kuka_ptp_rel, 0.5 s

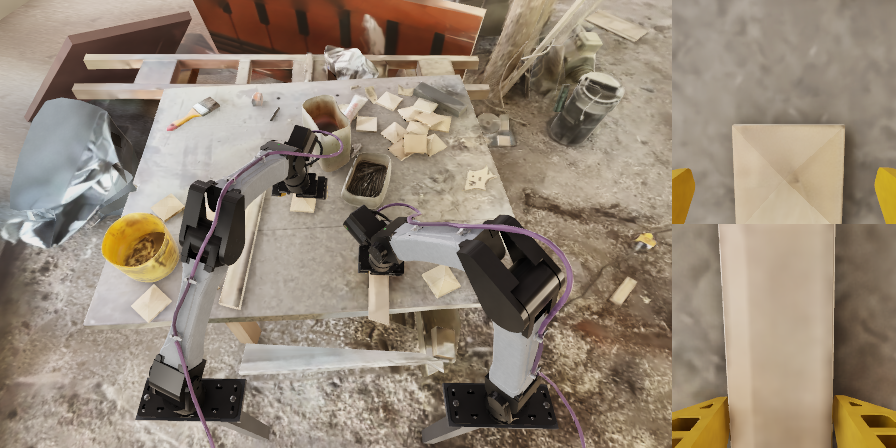R joints 42 111 65 -31 13 43, 311 -85 20, 33 -2 -95, -5 -100 0, 48. L joints -22 142 119 -47 -6 -16, 527 120 35, 36 -3 -93, -8 -100 0, 90. Camera -121 -6 843, 56 3 -83, 2 -100 -2

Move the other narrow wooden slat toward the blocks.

R: PTP_REL {A1 0.07, A2 -0.04, A3 0.28, A4 -0.28, A5 0.12, A6 0.32}
R: GRIP(62.9)
L: PTP_REL {A1 -0.06, A2 0.04, A3 0.14, A4 -0.31, A5 -0.11, A6 -0.04}
L: GRIP(90.9)
